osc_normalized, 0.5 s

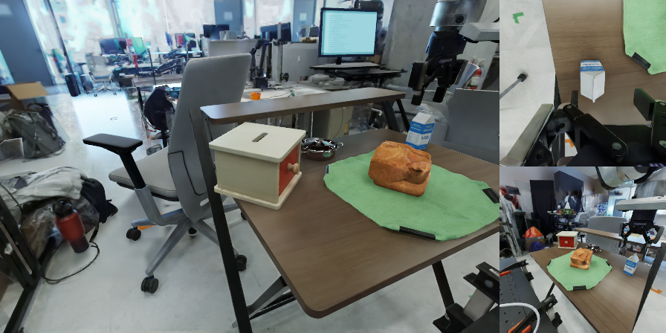R 699 -205 132, 3 -1 -100, 5 100 -1, 72. Camera 265 454 281, 84 -31 -46, -36 -93 -2

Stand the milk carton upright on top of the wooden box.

[0.005, -0.033, -0.013, -0.005, 0.010, -0.022, -0.62]
